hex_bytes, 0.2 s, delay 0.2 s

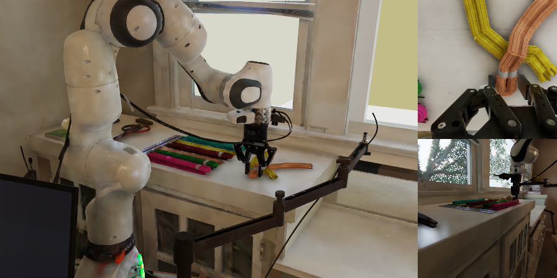R 147 498 1170, 0 100 0, 87 0 -49, 41. Camera 513, 0 32 95, 100 -1 0

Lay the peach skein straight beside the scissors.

80080080080080080087E
